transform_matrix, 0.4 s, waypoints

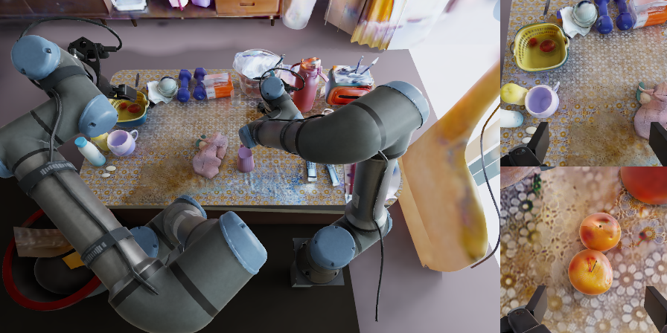R 592 -155 64, 35 -12 -93, -32 -95 0, 87. L 375 337 418, 49 0 -87, -2 -100 -2, 88. Camera -183 -45 1019, 49 0 -87, 0 -100 0
right matrix: 0.878 -0.324 0.353 0.592 -0.300 -0.946 -0.124 -0.155 0.374 0.003 -0.927 0.064; gripper: 0.087
left matrix: 0.871 -0.018 0.490 0.375 -0.023 -1.000 0.004 0.337 0.490 -0.015 -0.871 0.418; gripper: 0.088

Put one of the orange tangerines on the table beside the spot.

right matrix: 0.877 -0.324 0.354 0.613 -0.299 -0.946 -0.125 -0.159 0.375 0.004 -0.927 0.019; gripper: 0.074
